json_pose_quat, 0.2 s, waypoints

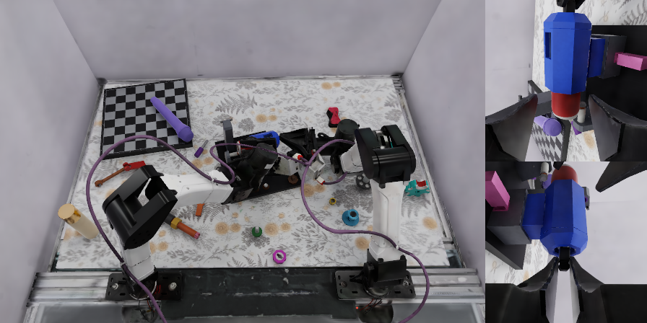R 419 -89 96, -3 100 -1, 5 1 100, 13. L 366 5 124, 84 -27 -47, -53 -18 -83, 61. Camera -181 24 963, 51 2 -86, 0 -100 -2
{"right": {"position": [0.419, -0.089, 0.096], "rotation": [0.029, -0.010, -0.711, -0.702], "gripper": 0.013}, "left": {"position": [0.366, 0.005, 0.124], "rotation": [0.226, -0.614, 0.600, -0.460], "gripper": 0.061}}

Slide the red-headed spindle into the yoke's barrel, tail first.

{"right": {"position": [0.416, -0.091, 0.097], "rotation": [0.001, -0.004, -0.707, -0.707], "gripper": 0.024}, "left": {"position": [0.365, 0.005, 0.121], "rotation": [0.226, -0.614, 0.604, -0.456], "gripper": 0.060}}
